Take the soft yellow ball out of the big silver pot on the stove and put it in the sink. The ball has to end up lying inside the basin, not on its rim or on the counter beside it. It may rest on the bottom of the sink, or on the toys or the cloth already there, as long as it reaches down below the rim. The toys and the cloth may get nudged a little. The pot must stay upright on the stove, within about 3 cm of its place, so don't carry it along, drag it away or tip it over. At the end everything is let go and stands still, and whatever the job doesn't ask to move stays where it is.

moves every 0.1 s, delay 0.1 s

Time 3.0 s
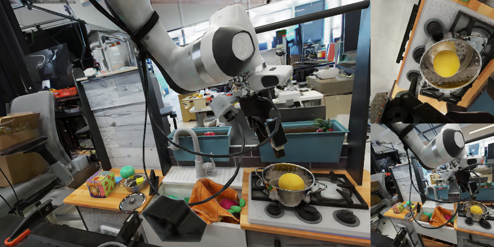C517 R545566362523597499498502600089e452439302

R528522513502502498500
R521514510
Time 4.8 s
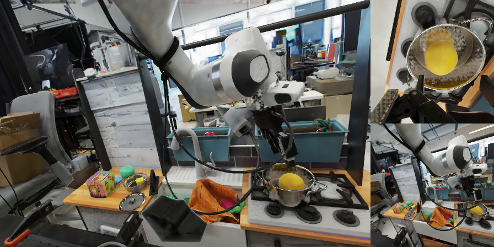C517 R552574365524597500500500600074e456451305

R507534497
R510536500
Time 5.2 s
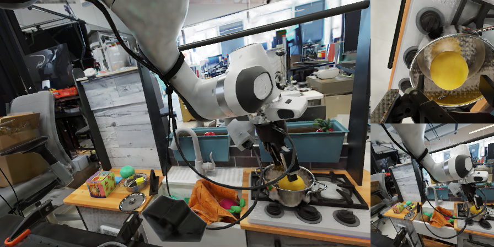C517 R552584363523597498501502600074e458458305

R513527505502498498500
R513523506502498498500
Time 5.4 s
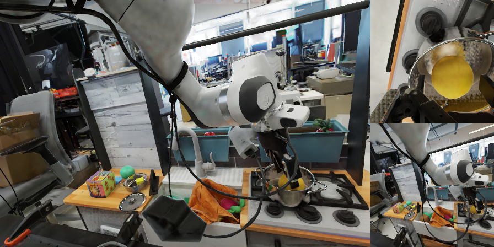C517 R553589363523597498501502600074e459462305

R512518506502498498500
R510514506
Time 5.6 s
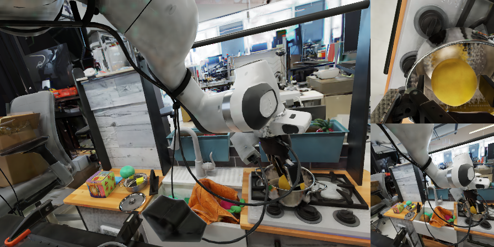C517 R554592363523597498500502600074e460466305

R508509505
R506506505
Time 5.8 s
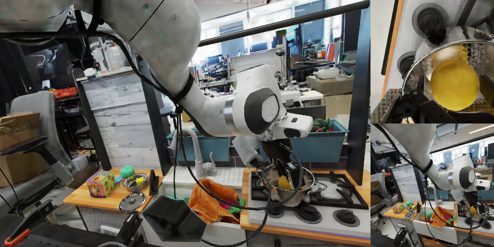C517 R555594363523597499500501600074e460468305

R505503504501499499460
R504501504501499499460
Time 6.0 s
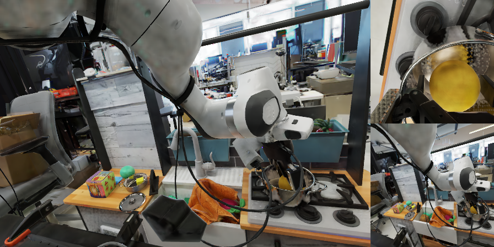C517 R556595364523597499500501600071e460469305

R503500503501499499460
R502500502501499499460
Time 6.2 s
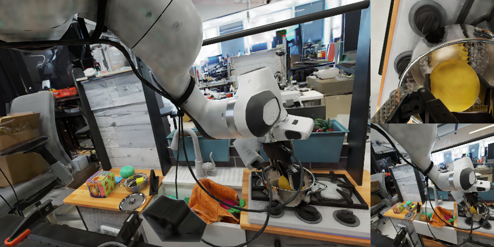C517 R556594364524597499500501600052e461470305

R501501501500499499460
R501501501500499499460
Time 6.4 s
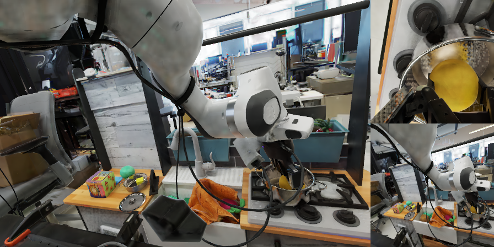C517 R556594364524597499500501600052e461470305

R501501501500499499460
hold
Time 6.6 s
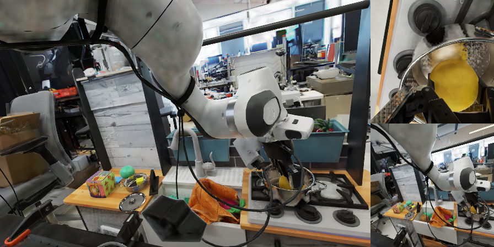C517 R556594364524597499500501600052e461470305

hold
hold
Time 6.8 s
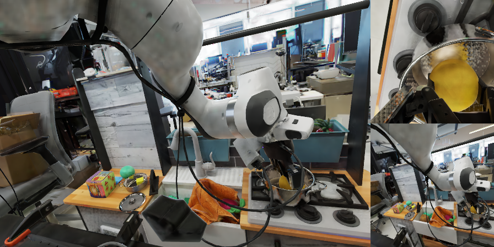C517 R556595364524597499499501600052e461470305

hold
hold
hold
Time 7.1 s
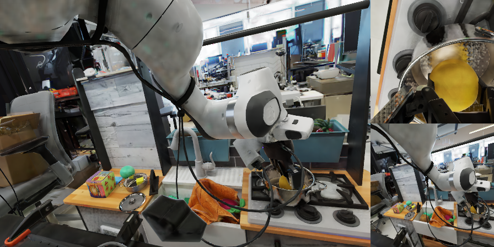C517 R556595364524597500499501600052e461470305

hold
hold
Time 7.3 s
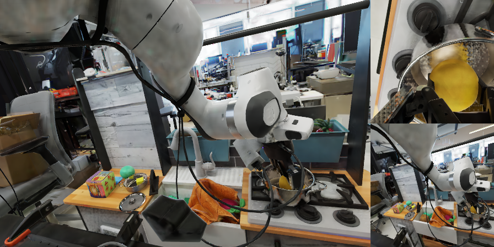C517 R556595364524597500499500600052e461470305

hold
R499495499
R498490499
R495482499
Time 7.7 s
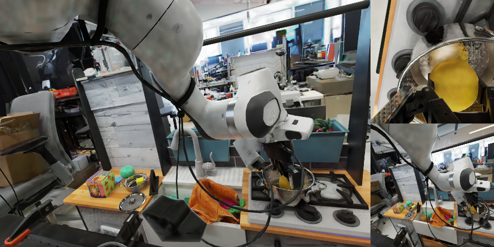C517 R557595365525597500499500600052e461470305

R492473498
R488461496
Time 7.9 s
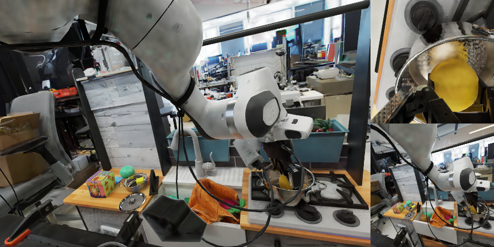C517 R557593366525597501499499600052e460469305

R484452493
R475443492499499502490
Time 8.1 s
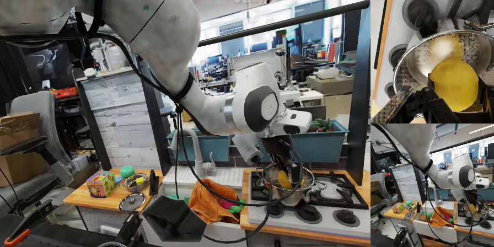C517 R557588367526597501498499600052e460465305

R467439492498497502490
R449444497498493502490
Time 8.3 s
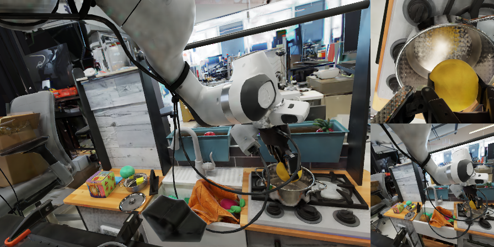C517 R555581368526597502497499600052e458458305

R433450501498490502490
R419467506498487502490
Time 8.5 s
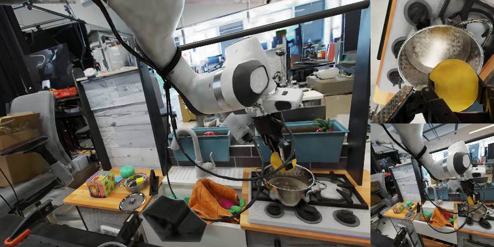C517 R549574370526597503493499600052e455450306

R411480509498486502490
R408491511498485502490
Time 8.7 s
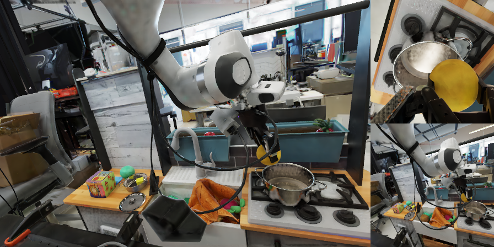C517 R539571374526597505486499599052e450443307

R409497511498485502490
R412498512498485501490
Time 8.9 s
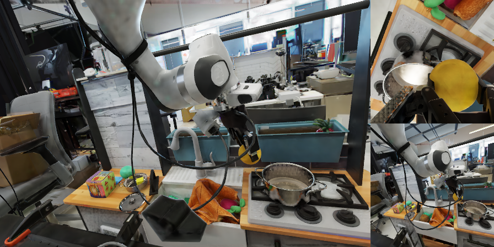C517 R526572378525597506478499598052e445439309

R414498512499486501490
R416497513499486501490
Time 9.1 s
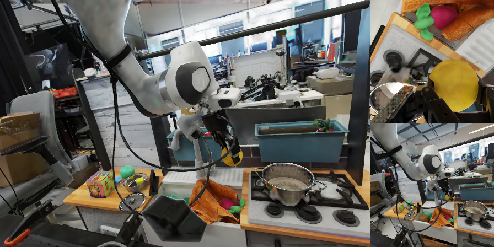C517 R514573382524597508469500595052e440437311

R418496513499487501490
R419498514499487501490
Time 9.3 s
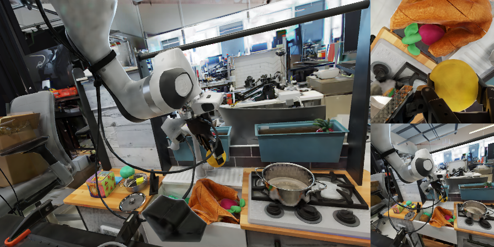C517 R502575386523597510462500592052e436435313

R420500514499488501490
R424510514499489501490
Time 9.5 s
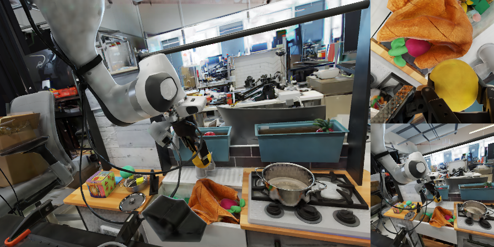C517 R491576390522597511455500589052e431434315

R429520515500491501490
R443537513500495501490
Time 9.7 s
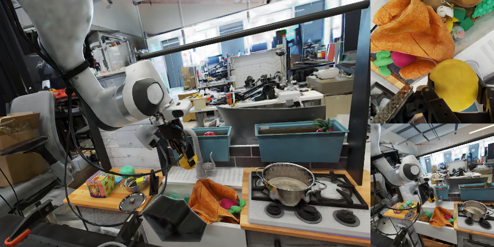C517 R479578393521597512449500586052e427434317

R456553513
R475564509
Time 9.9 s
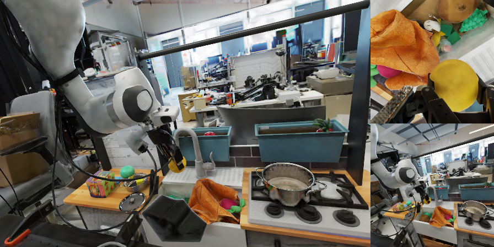C517 R470584395520597513447500585052e424438320

R492569509
R504565509
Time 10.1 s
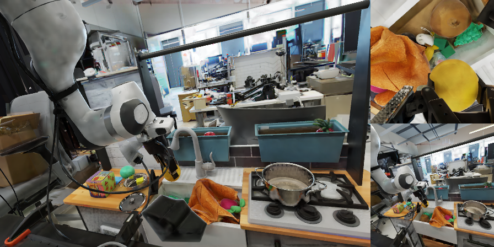C517 R467594396520597512446500584052e423445323

R511559509
R511549509501503499490
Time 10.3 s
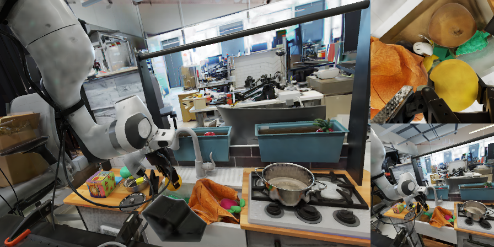C517 R467604396520597512446501584052e423453326

R511541509501503499490
R509532509501503499490
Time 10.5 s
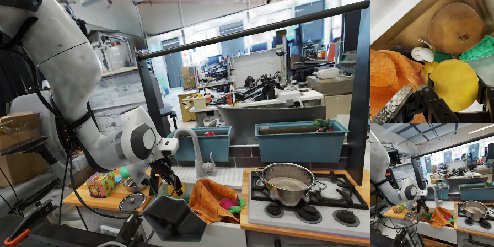C517 R468611397520597512446501584052e424460328

R508525508501503500490
R506517506501503500490
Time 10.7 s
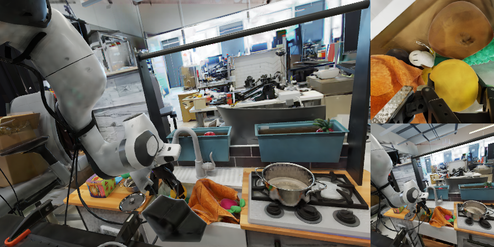C517 R469615398521597512446501584052e424464328

R505510504501503500490
R504504502501503501490
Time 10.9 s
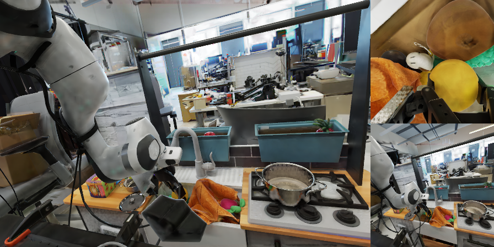C517 R470617399521597512446501584052e424467329

R503501501501503501490
R502499500501503501490
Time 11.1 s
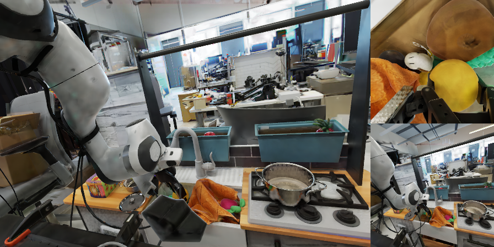C517 R470618399521597512446501584052e425468329

hold
hold
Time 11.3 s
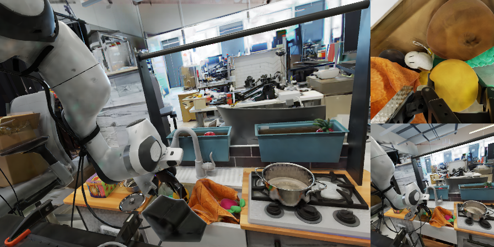C517 R470618399521597513446501584052e425468329

hold
hold
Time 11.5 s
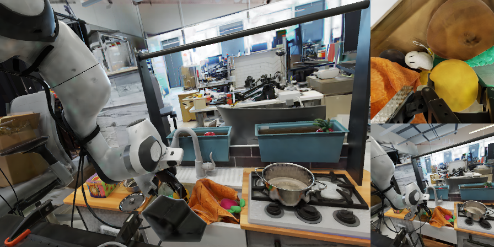C517 R471618399521597512447501585052e425468329

hold
hold
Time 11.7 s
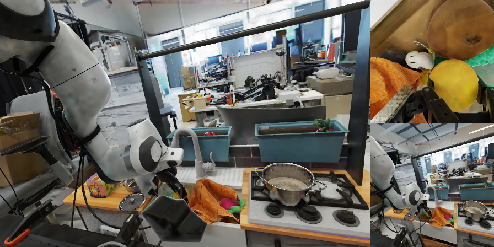C517 R471618399521597512448500585052e425468329

R499499500500500500520
R499499500500500500520
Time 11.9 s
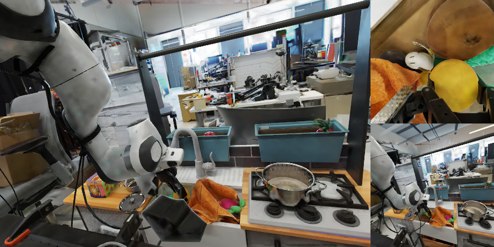C517 R471618399521597513448500586052e425468328

R499499500500500500520
R499499500500500500513
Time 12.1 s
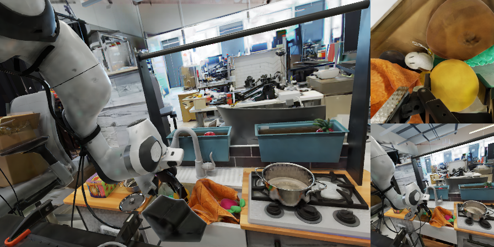C517 R470618399521597513448500586069e425468328

hold
hold
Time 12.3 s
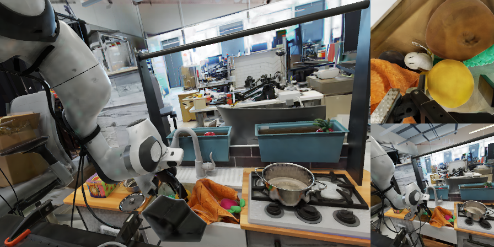C517 R470618399521597513448500586072e425468328

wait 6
R499494499
R498489498
R496477496
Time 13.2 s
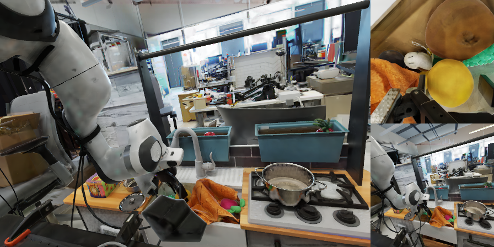C517 R470617400521597513448500586072e425467328

R494468493
R490454490
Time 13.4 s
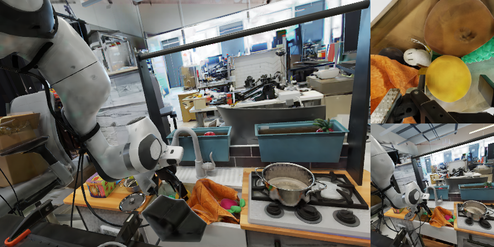C517 R470614400521597514448499586072e425465328

R488444487
R487438484498499500517
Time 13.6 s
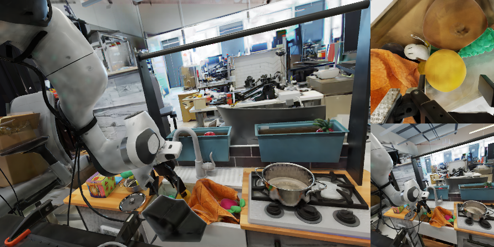C517 R469608400521597514449498586072e424459327

R487437481498499500517
R488444479497499500514
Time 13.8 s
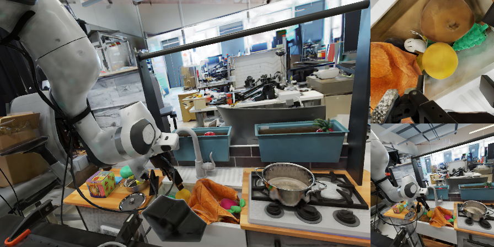C517 R468599400521597516449497586085e423451326

R490452479496499499500
R493466480496499499500
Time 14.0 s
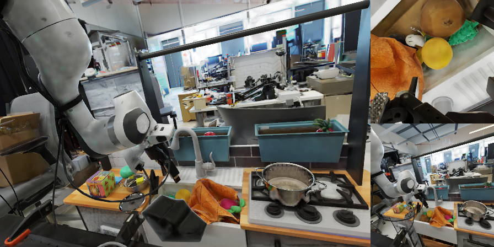C517 R466591399520597516449497586089e421444324

R495476482496499499500
R497487485496499499500
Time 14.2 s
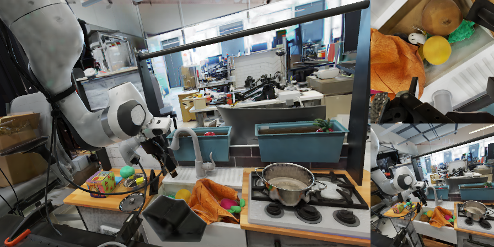C517 R465587398521597516449497586089e420440322

R499494487496499499500
R500498490496499499500
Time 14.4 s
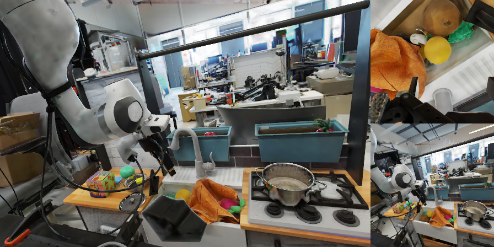C517 R465585397520597515449497586089e420438321

R501499491496499499500
R502499492496499499500
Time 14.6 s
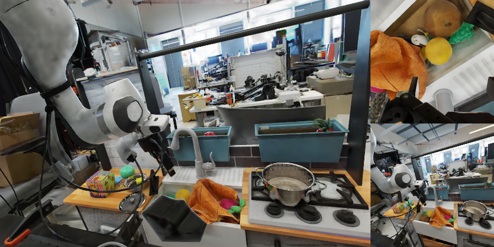C517 R465586396520597514449498586089e419438321

R502498495497498499500
R501498497
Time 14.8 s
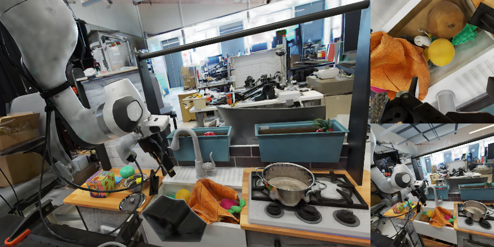C517 R465586395521597513449500586089e419438321

R500498498
hold
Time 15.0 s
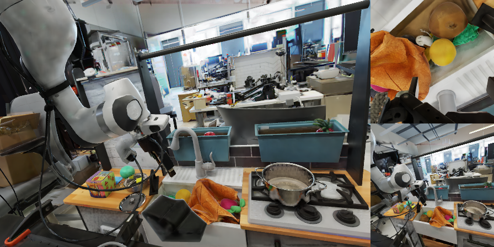C517 R465585395521597512448500586089e419437321

hold
hold
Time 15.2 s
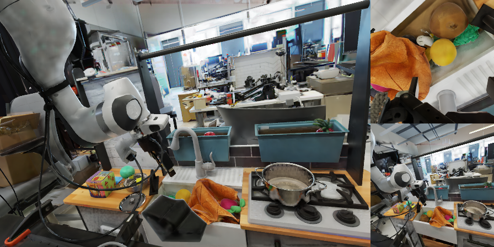C517 R465585395521597512448501585089e419437321

hold
hold
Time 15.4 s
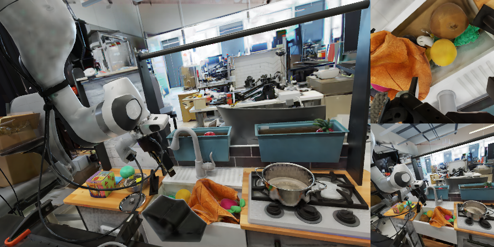C517 R465585395521597512448501585089e419437321

hold
hold
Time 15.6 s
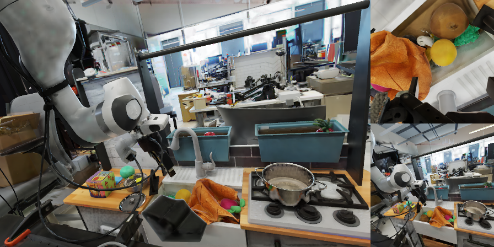C517 R465585395521597512448501585089e419437321

hold
hold
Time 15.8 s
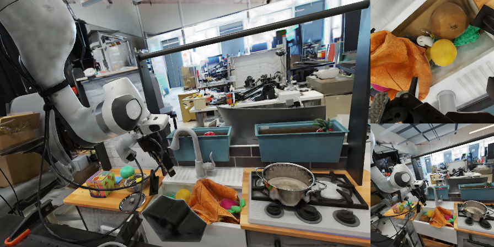C517 R465585395521597512447501585089e419437321

hold
hold
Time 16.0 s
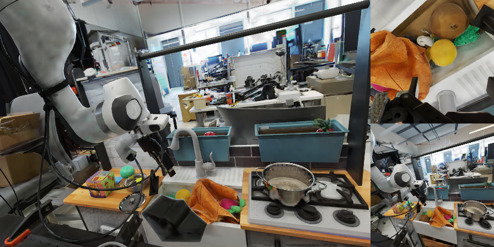C517 R465585395521597512447501585089e419437321

hold
hold
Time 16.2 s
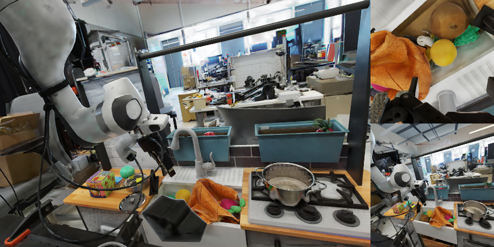C517 R465585395521597512447501585089e419437321

hold
hold
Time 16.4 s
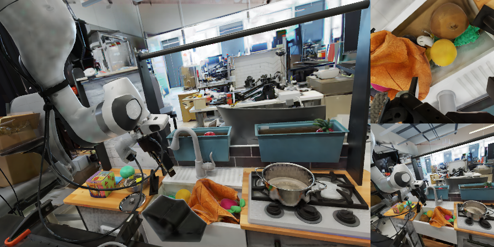C517 R465585395521597512447501585089e419437321

done
